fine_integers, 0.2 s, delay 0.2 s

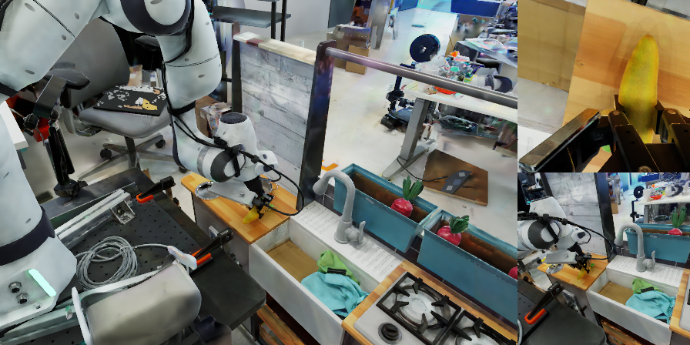R 554 25 20, 17 -5 -98, -31 94 -10, 23. Camera 67 -587 743, 51 63 -59, 78 -63 0
55417,2544,2038,-4841,29382,-1131,2341

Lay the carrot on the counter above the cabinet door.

55424,2583,2042,-4846,29378,-1130,4560
